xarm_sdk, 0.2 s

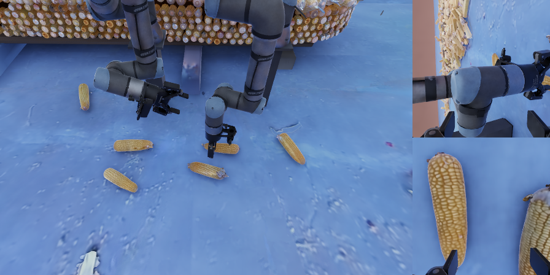R -418 -15 83, 0 0 -100, -99 17 0, 88. L -417 106 391, 5 -90 -44, -2 44 -90, 88. Camera -1083 25 1047, 61 -1 -79, 0 -100 1
right.set_servo_cartesian([-418.1, -15.4, 83.3, -179.8, 0.0, -99.6])
right.set_gripper_position(850)
left.set_servo_cartesian([-417.3, 105.7, 391.2, -116.0, -0.1, -177.0])
left.set_gripper_position(850)

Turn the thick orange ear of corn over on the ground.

right.set_servo_cartesian([-491.8, 43.6, 90.6, -179.8, 0.0, -104.4])
left.set_servo_cartesian([-417.4, 105.7, 391.4, -116.0, -0.2, -177.0])
